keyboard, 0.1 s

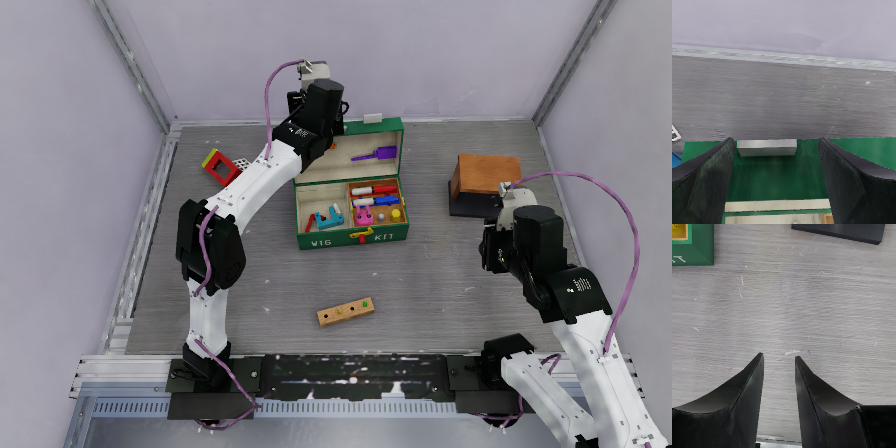R 288 740 368, -7 64 77, 100 0 10, 23. L -63 698 686, -9 40 91, 100 -1 10, 62. Camera 955, -2 87 50, 100 2 0

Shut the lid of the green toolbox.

R> x1
